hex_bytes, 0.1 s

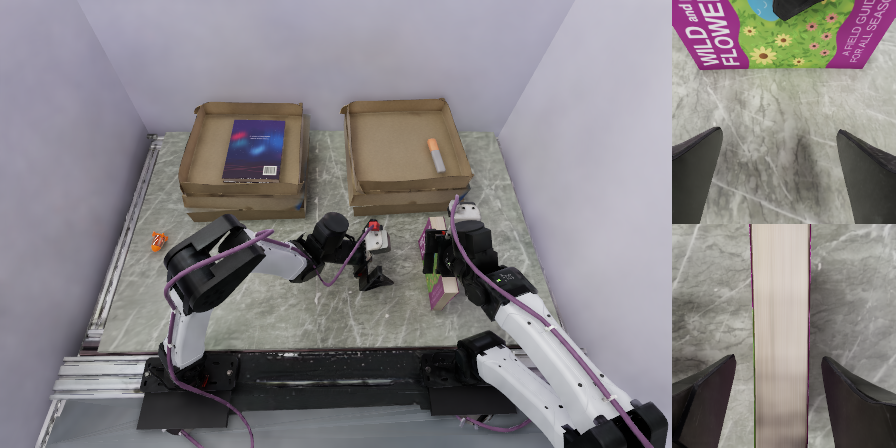R 263 742 362, -2 67 74, 100 0 3, 65. L 143 788 361, 96 27 2, 2 -1 -100, 87. Camera 858, 2 86 52, 100 -2 0

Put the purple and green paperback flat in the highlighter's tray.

800800800800800800424800800800800800800000
